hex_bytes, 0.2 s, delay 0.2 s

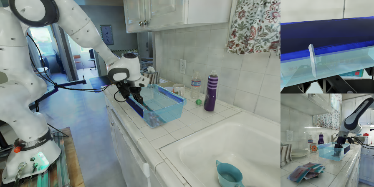R -47 409 824, 3 95 31, -42 -27 86, 64. Camera 438, -3 38 92, 100 7 0

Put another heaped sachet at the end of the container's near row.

7FC803801800800800628
